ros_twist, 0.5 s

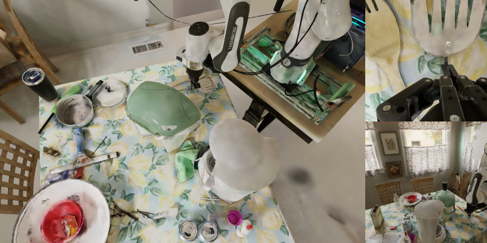R 337 -243 48, 2 -1 -100, 46 89 0, 5. Camera 808 215 962, -30 -34 -89, -76 65 1

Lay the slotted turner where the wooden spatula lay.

twist: {linear: {x: 0.082, y: 0.012, z: -0.035}, angular: {x: 0.00, y: 0.01, z: -0.09}}
gripper: {position: 0.000}
